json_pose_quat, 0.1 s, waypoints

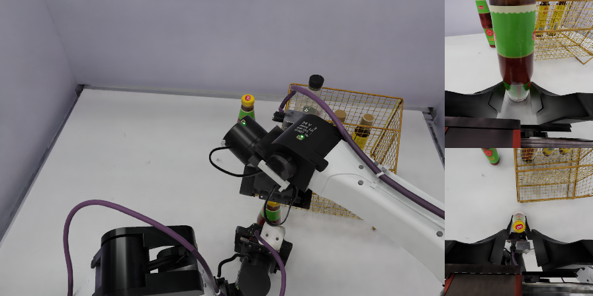R 261 -64 215, 57 -10 -81, -17 -99 1, 59. L 264 -64 44, 97 -24 -5, -24 -97 -1, 53. Camera -107 -1 777, 64 7 -77, 10 -100 0
{"right": {"position": [0.261, -0.064, 0.215], "rotation": [0.028, 0.949, -0.078, 0.303], "gripper": 0.059}, "left": {"position": [0.264, -0.064, 0.044], "rotation": [0.078, 0.719, -0.090, 0.685], "gripper": 0.053}}

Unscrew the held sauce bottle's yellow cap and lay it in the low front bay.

{"right": {"position": [0.269, -0.064, 0.197], "rotation": [0.029, 0.954, -0.070, 0.289], "gripper": 0.060}, "left": {"position": [0.264, -0.063, 0.044], "gripper": 0.013}}
